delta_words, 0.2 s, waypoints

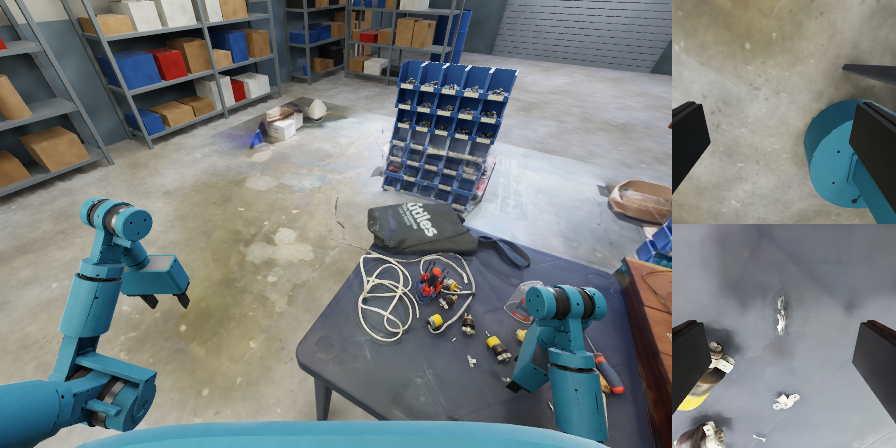R 438 737 294, -1 100 1, -61 0 -79, 72. L -415 621 417, 2 100 5, 100 -2 0, 72. Base. Camera 800, 0 66 75, 100 0 0

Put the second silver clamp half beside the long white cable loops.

R down 2 tipaway 0 close 40 L right 0 tipaway 0 B500500500
